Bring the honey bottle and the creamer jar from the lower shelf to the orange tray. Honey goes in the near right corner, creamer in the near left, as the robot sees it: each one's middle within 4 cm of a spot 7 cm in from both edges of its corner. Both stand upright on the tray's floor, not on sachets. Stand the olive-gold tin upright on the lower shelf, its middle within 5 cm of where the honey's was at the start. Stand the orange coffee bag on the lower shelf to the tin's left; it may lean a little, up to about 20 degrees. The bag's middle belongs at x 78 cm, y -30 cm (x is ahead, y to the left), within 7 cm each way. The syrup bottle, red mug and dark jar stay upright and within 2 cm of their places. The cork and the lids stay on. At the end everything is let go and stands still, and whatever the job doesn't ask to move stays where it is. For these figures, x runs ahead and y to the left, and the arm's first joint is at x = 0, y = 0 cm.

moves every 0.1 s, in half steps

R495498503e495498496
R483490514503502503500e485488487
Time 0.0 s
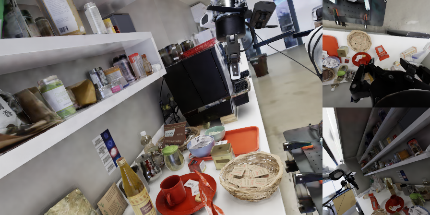C512 R540534397473594481479475406088e677475401

R461478530506502505500e467476471
R433462553511504509500e443460453
R405448576515504510500e412444437
R379440599519502509500e380430427
R357436619521502510500e349420432
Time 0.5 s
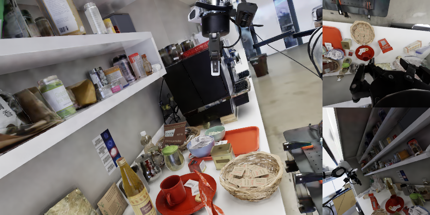C512 R528527407466593489477481405088e668470395

R339436639521500510500e323416447
R328438658518498510500e305418471
R321442681516496512500e292426502
R320446704514494512500e287436535
R366462651508494509500e341456539
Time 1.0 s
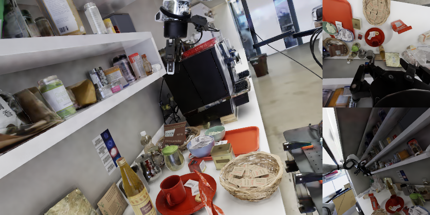C512 R501516438459591502477492403088e639458390

R373464668505494512500e349466567
R377460696507494517500e357478591
R381448744510496525500e359486616
R411460690506496521500e396492598
R424460712504498522500e409500622
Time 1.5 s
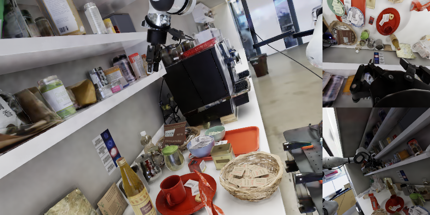C512 R485511476451587507478496403088e616454404

R442454734505500528500e426510637
R462440775509502535500e440520654
R476454710506502527500e457518622
R498456721508504528500e472526627
R515450720511506530500e487532627
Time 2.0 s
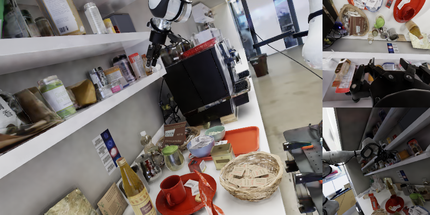C512 R483505517439578514474497403088e608456425

R541436742514508536500e506536630
R542442696511506530500e513530607
R559442694509508529500e523534605
R554448664509508526500e525532590
R546448636510506525500e523528574
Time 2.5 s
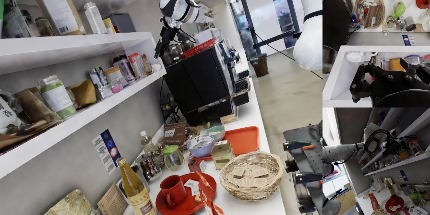C512 R494499551431569523468499405088e609461441

R534458598510504519500e519522554
R515468556507500514500e511514533
R499476523505498510500
R492480506503498508500
R492482501503498505500
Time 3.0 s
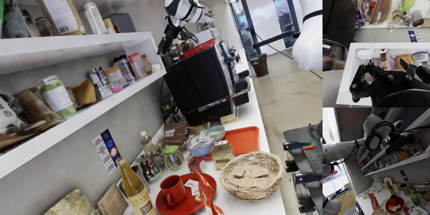C512 R498496562427563527465500406088e611463447

R495484503503498505500
R496486505
R499490504
R502494504
hold
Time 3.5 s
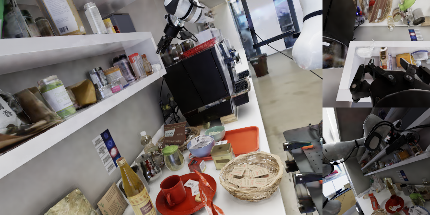C512 R498494563426561527466500406088e611463447

hold
hold
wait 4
R483510504
R464520508
R440532514
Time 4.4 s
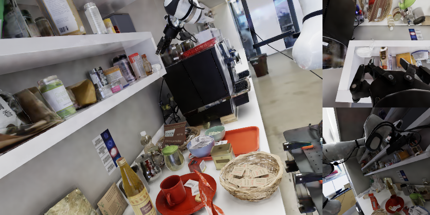C512 R497494563425561527466500406088e611464448

R421542521
R413542527
R413538533
R422528535
R430520537
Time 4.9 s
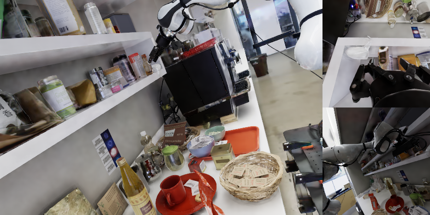C512 R482501566425560526468500405088e605471458

R443512532
R451508529
R467506519498504496500
R481506513497504495500
R491506508498504493460
